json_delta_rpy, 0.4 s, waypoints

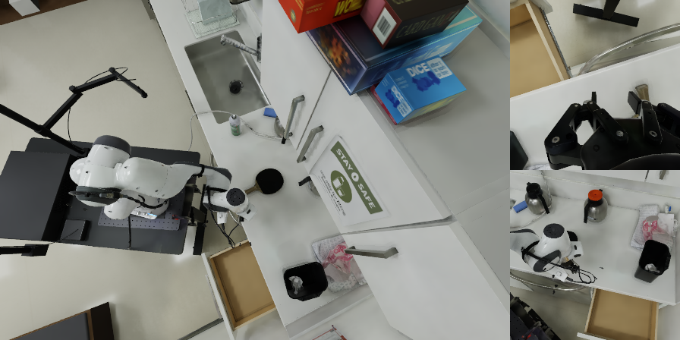R 494 -29 117, -1 0 -100, -15 99 0, 60. Camera 576 -192 1296, -2 31 -95, 100 6 0

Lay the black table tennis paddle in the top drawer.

{"arm": {"position": {"x": 44.2, "y": 104.2, "z": -21.7}, "rotation": {"roll": -0.4, "pitch": -2.7, "yaw": 17.6}}}
